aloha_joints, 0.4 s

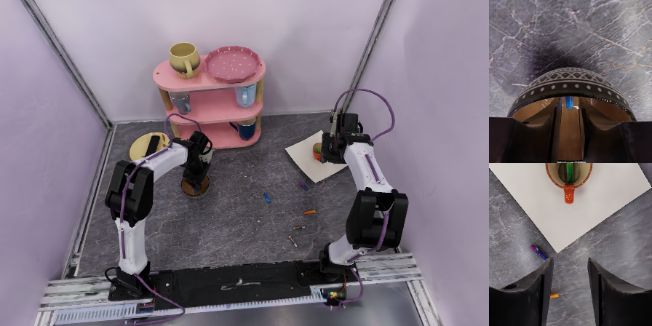R joints -11 87 71 -41 1 0, 357 -367 149, 55 -9 -83, -17 -99 0, 39. L joints -26 118 88 -50 -1 0, 353 135 31, 15 -6 -99, -43 -90 -1, 17. Camera -176 -25 925, 57 -3 -82, -7 -100 -1
[-0.457, 2.062, 1.532, -0.874, -0.015, -0.003, 0.20, -0.185, 1.510, 1.237, -0.707, 0.012, 0.000, 0.45]

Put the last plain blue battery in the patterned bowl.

[-0.455, 2.009, 1.705, -1.099, -0.012, -0.006, 0.19, 0.073, 1.494, 1.192, -0.785, 0.024, 0.051, 0.40]
